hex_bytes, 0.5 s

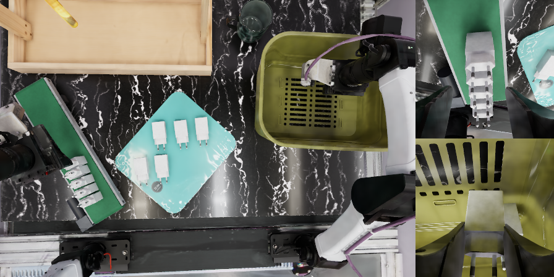R 408 658 165, 6 100 6, 4 -7 100, 36. L -340 584 -55, -1 99 12, 92 -4 40, 56. Camera 741, 4 100 1, 100 -4 0

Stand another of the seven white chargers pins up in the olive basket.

81C82D89C82380F7FDB708008008008008008005A2
